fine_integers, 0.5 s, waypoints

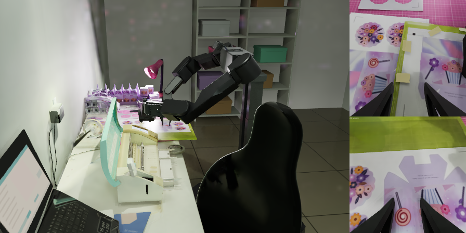R 368 -216 20, 10 72 -68, 100 -8 6, 38. L 500 -170 65, 11 -66 -74, -99 -15 -2, 45. Camera 502 1789 805, -9 -94 -34, -100 9 0
36775,-21639,1964,-18094,-17223,-8471,3803,49961,-16972,6508,19377,-16843,7646,4460

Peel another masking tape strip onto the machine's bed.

36165,-22413,968,-18279,-17237,-8151,3808,51242,-18298,5308,19068,-17256,7547,4532
